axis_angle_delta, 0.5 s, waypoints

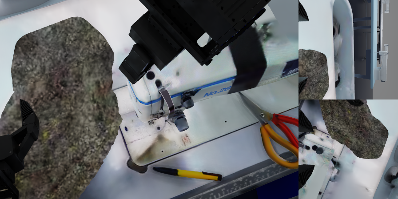R 370 -39 298, 26 10 -96, 41 -91 1, 60. L 472 232 106, 95 -13 -29, -13 -99 1, 94. Camera 149 49 762, 33 -12 -94, -36 -93 0

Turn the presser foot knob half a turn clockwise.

right position: 0.3 -0.6 0.3; rotation: 0.15 0.89 -0.43 1.6; gripper: 6.0
